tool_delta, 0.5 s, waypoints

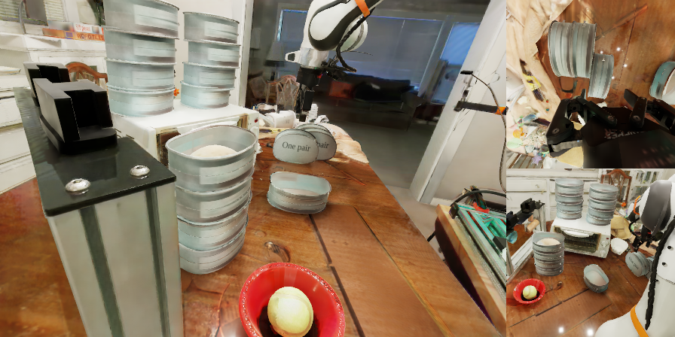R 184 196 846, -1 100 5, -3 5 -100, 88. Camera 363, 4 44 90, 100 -10 0

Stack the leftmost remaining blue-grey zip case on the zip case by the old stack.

R480496544494502510500
